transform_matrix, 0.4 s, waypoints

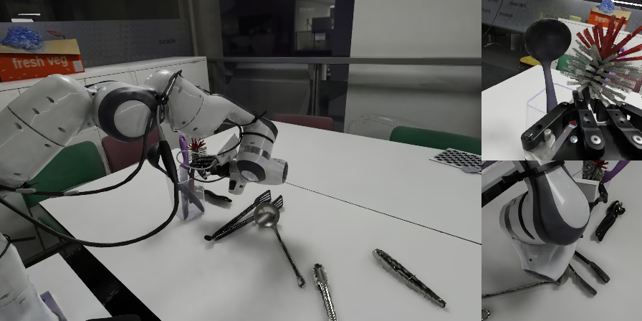R 606 117 201, -27 96 -7, 94 28 21, 14. Camera 27 -664 627, 66 63 -41, 67 -74 -6
matrix: -0.223 0.937 -0.269 0.606 0.004 0.277 0.961 0.117 0.975 0.213 -0.066 0.201; gripper: 0.014

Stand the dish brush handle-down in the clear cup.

matrix: -0.257 0.924 -0.284 0.606 0.040 0.303 0.952 0.120 0.966 0.233 -0.115 0.181; gripper: 0.000
